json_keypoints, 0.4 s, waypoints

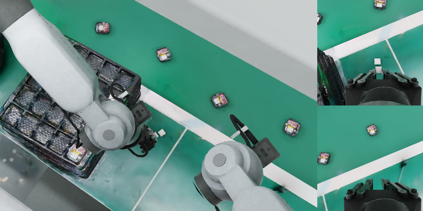R 407 -316 110, 34 -13 -93, -37 -93 0, 22. L 360 -78 42, 33 -14 -93, -37 -93 1, 15. Camera 165 -222 973, 28 18 -94, 55 -84 0
{"right": {"points": [366.2, -300.2, 221.7, 414.6, -296.7, 109.9, 399.0, -335.6, 109.8]}, "left": {"points": [320.0, -61.2, 153.9, 353.6, -94.0, 42.1, 366.6, -61.4, 41.9]}}

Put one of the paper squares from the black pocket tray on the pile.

{"right": {"points": [366.2, -300.4, 221.7, 414.8, -296.3, 110.0, 398.7, -336.4, 109.9]}, "left": {"points": [325.4, -62.1, 150.0, 359.3, -94.3, 38.2, 371.8, -62.7, 38.0]}}
